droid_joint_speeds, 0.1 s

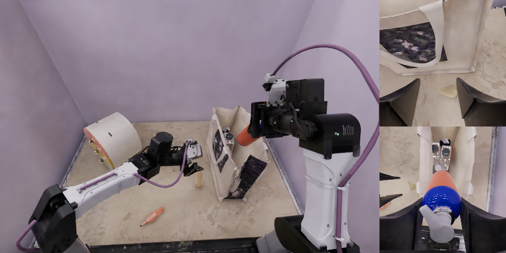R joints 3 88 141 -89 -2 0, 292 -279 437, 79 9 -61, 10 -100 -1, 54. L joints -44 98 76 2 33 26, 310 -105 236, 19 -94 -29, -96 -11 -25, 61. Camera -86 -33 839, 70 -5 -71, -5 -100 2

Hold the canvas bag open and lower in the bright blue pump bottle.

[-0.11, -0.08, -0.13, 0.07, -0.07, -0.05, 0.83, -0.05, 0.09, 0.10, -0.01, -0.05, -0.02, 0.30]
